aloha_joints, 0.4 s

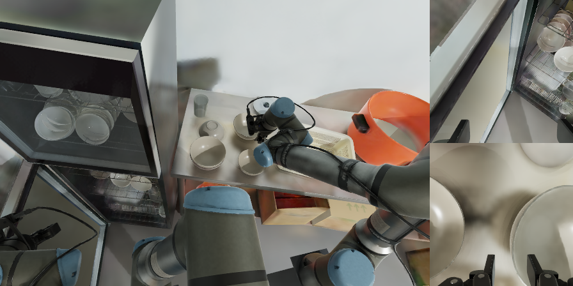R joints -65 -104 -114 -38 81 -63, 599 -216 113, 31 -1 -95, 95 -5 31, 36. L joints -6 -68 -141 -45 64 59, 288 619 173, 49 19 -85, 36 -93 0, 88. Camera 46 195 939, 53 -20 -82, -21 -97 10
[-0.098, -1.192, -2.455, -0.789, 1.110, 1.030, 1.00, -1.137, -1.809, -1.983, -0.658, 1.411, -1.103, 0.42]

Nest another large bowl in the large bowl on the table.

[-0.098, -1.192, -2.455, -0.789, 1.110, 1.030, 1.00, -1.145, -1.856, -1.973, -0.623, 1.414, -1.111, 0.41]
